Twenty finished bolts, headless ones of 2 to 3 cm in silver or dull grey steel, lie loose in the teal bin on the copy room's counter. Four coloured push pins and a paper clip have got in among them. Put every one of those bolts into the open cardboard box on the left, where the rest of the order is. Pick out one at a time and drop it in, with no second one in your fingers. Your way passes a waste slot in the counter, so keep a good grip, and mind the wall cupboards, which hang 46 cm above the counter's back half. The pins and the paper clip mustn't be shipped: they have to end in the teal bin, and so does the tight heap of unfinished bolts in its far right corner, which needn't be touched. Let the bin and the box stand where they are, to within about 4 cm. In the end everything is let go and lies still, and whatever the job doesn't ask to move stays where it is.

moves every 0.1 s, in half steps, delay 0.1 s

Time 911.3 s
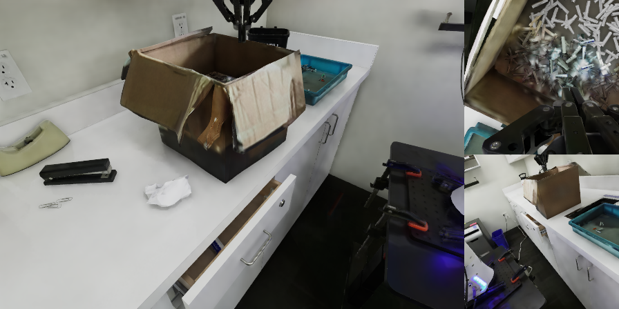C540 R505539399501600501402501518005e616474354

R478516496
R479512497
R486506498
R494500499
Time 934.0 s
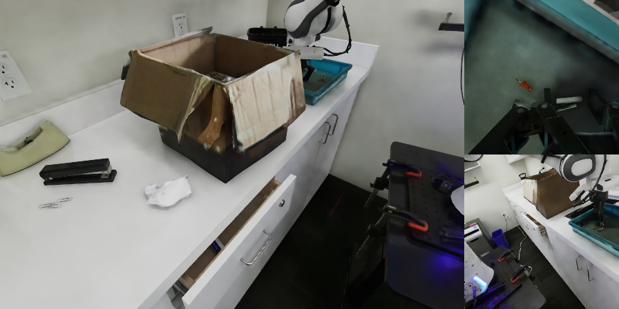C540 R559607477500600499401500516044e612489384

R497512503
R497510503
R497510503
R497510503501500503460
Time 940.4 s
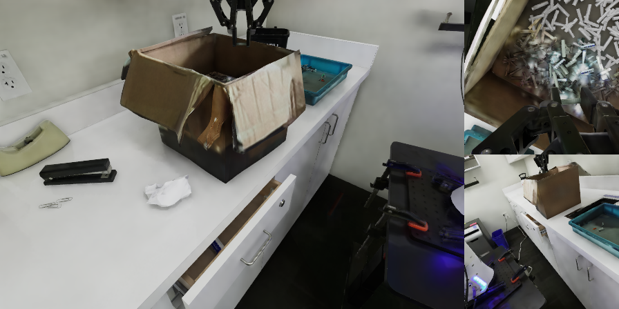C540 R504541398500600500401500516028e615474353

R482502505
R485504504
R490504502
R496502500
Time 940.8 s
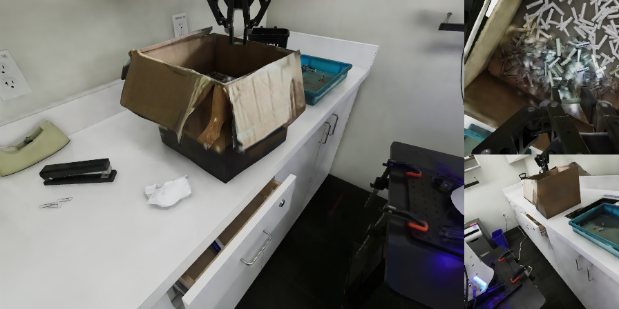C540 R502541399500600501401500516028e614475354

hold
R503498495
R503496495
R503498495
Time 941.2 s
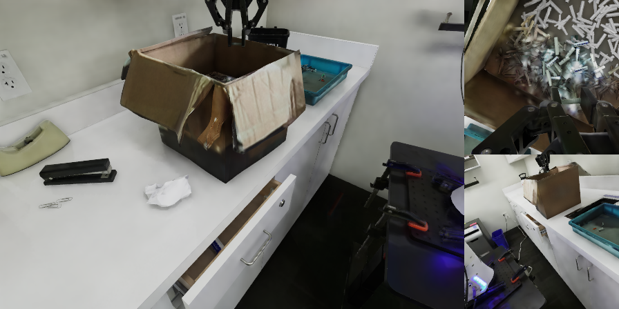C540 R501542399501600501401500516028e613476354

R503500495
R502500496
R502500496
hold
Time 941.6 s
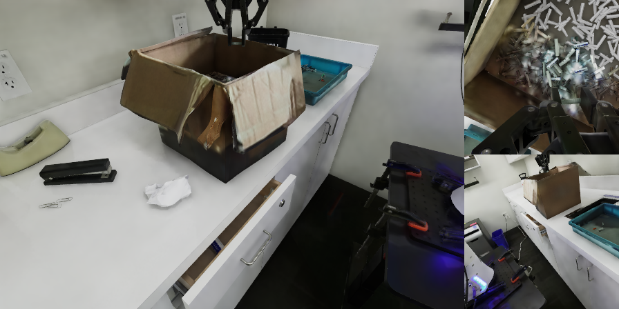C540 R501541399501600500401500516028e613476354

hold
hold
R503500499500500500514
R503500499500500500509
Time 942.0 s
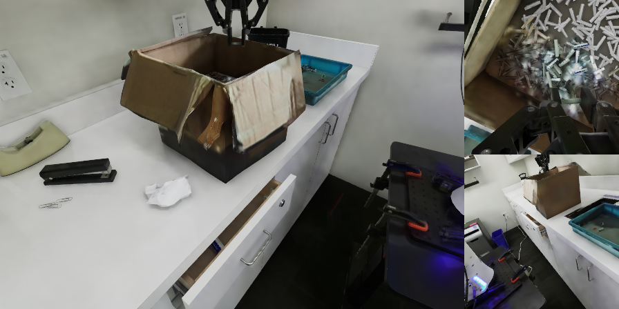C540 R501541398500600500401500516028e613476354

R503500499500500500509
hold
R513492510500486500500
R523484522500472500500
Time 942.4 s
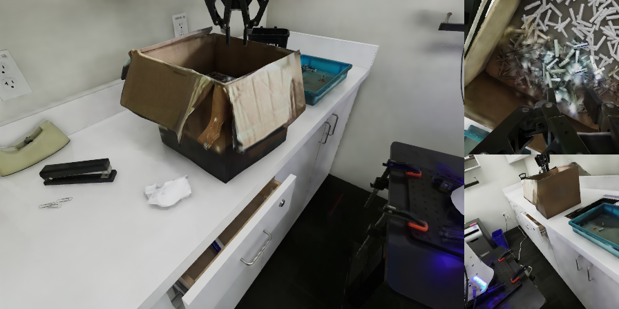C540 R501541398500600500401500516037e613476354

R550468554500456500500
R574456578500444500500
R601462611500434500500
R619472628500428500500
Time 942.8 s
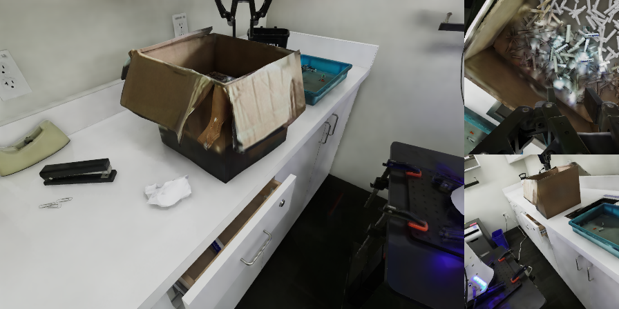C540 R507538406500600500400500497037e616474356

R626500637500420500487
R628522638500416500487
R619550634502412501490
R607566631504408502500
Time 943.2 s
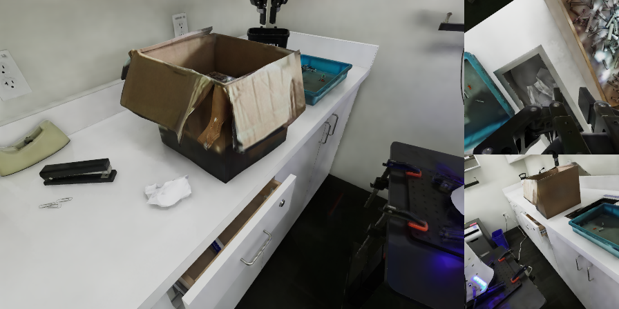C540 R525536428501600498408500460024e623471361

R596584626503408503500
R591594623503406503500
R583608620503408503500
R574618620503410503500
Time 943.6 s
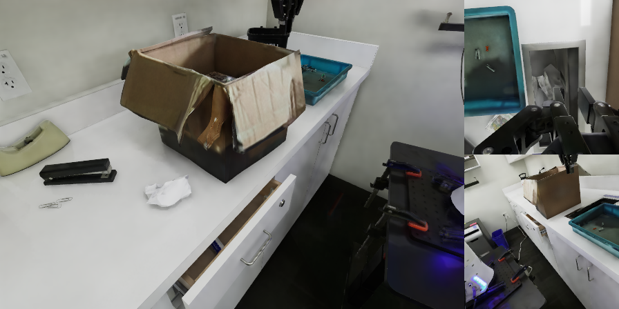C540 R541548448502600498435500424023e626471366

R565630618503412503500
R559640615503416503500
R551648609503422503500
R544654604504426502500
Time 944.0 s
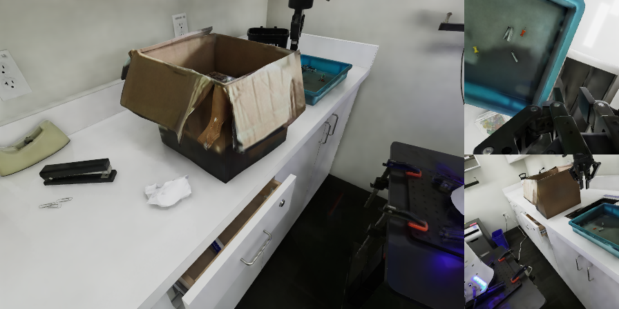C540 R553566464501600498471498404023e625475373

R531654589505434503500
R520652575505440503500
R507634556505458504500
R500616542505474504500
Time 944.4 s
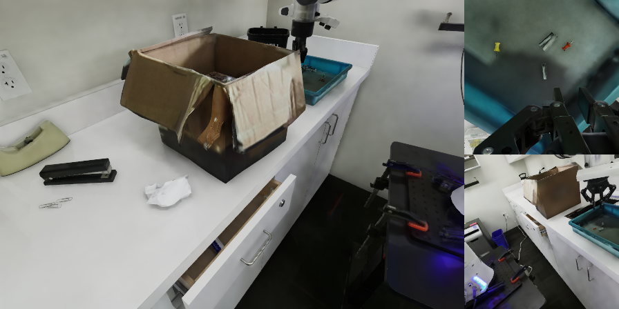C540 R560589476502600498501498400023e621482382

R495584531505484504500
R492558523505488503500
R490530517505490503500
R488512516505492503500
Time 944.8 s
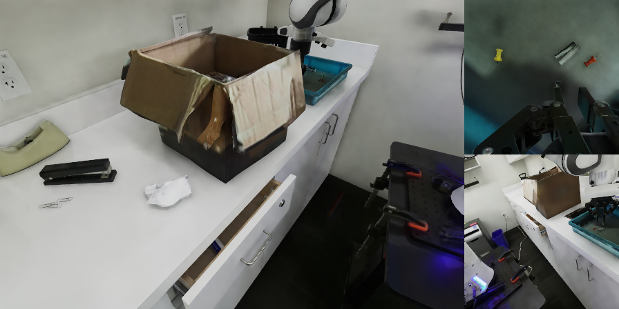C540 R561603479502600497507497400023e618487387

R488502516505494503500
R490500517505494503500
R490500517505494503500
R490500517505494503500
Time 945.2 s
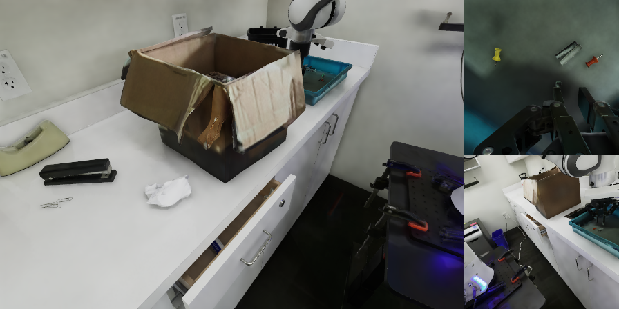C540 R561604479502600498507498400023e617488387

R491502514504494502500
R495504511
R497504507
R498504504
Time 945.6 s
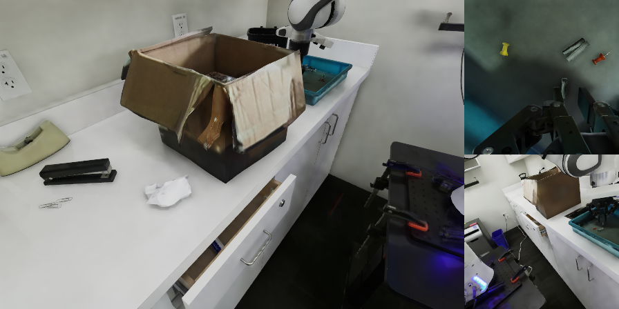C540 R560604481501600500510499400023e617488388

hold
hold
hold
hold
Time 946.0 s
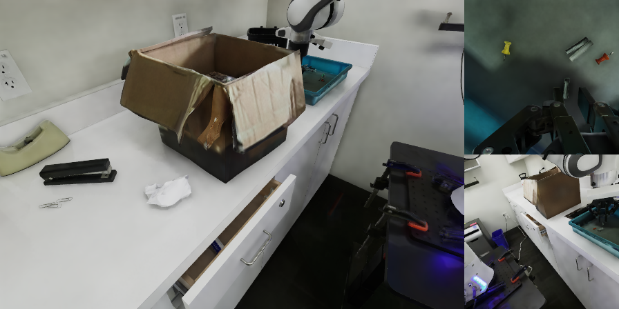C540 R560604481501600500510500401023e617489388

R501508503499506502500
R503520503499512502500
R502524505500512500500
R500524504500510500500
R499518502501508498500
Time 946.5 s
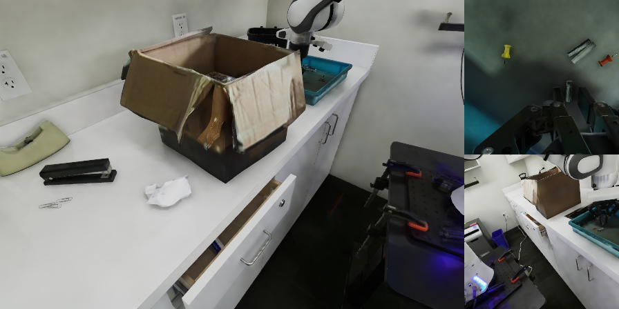C540 R560606482500600499508499400023e616490389

R497514501501508498500
R497510501501508498500
R498508499501506498500
R498510499501506498477
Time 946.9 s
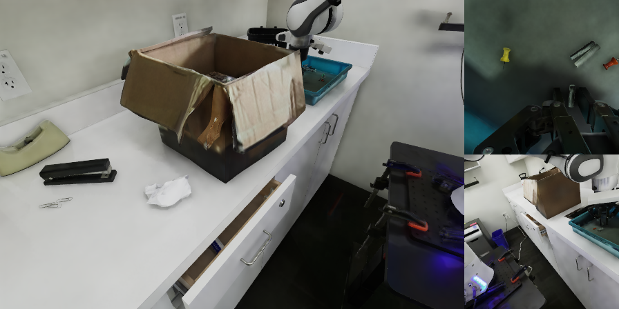C540 R560608482500600499508499400023e616491389

R498512499501506498477
R499512497501506498479
R500512496501506498489
R500512496501506498495
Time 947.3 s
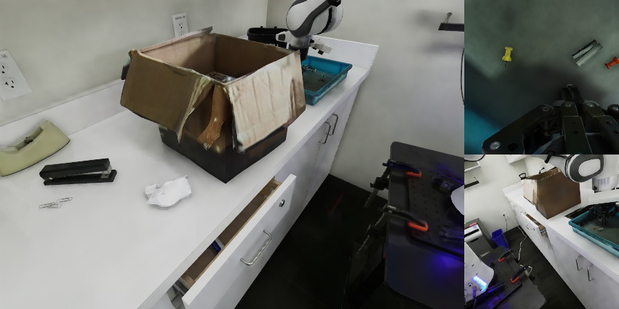C540 R560608482500600500508500400005e616491390

R500512496501506498495
R500494496501506498495
R499476493
R495432482
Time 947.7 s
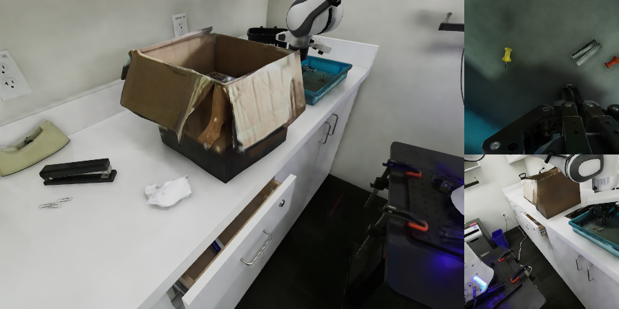C540 R560608482500600500506500400005e616491389

R490390473
R483344450
R484312431
R479304411
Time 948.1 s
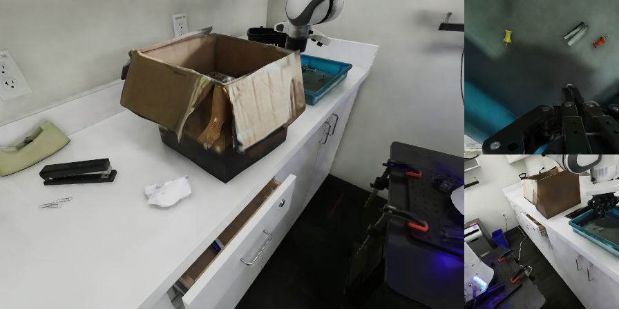C540 R555597480498600500505500400005e617487386

R476310399
R472326388499502493495
R470340383499502493495
R464354378501502494495
